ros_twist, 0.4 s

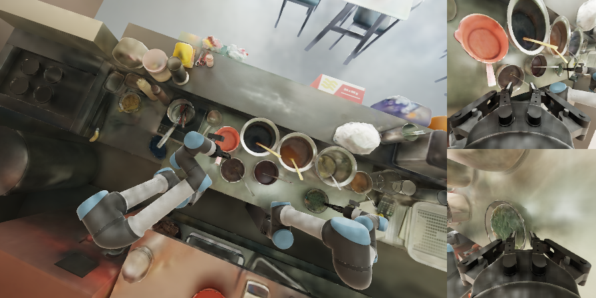R 279 -633 56, 0 53 -85, 0 -85 -53, 30. L 330 153 312, 0 -53 -85, 0 -85 53, 40. Camera 252 135 1257, 12 4 -99, 35 -94 0

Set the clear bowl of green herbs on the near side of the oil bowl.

right_twist: {linear: {x: 0.001, y: -0.038, z: 0.104}, angular: {x: 0.00, y: 0.00, z: 0.00}}
right_gripper: {position: 0.040}
left_twist: {linear: {x: 0.000, y: 0.000, z: 0.000}, angular: {x: 0.00, y: 0.00, z: 0.00}}
left_gripper: {position: 0.040}
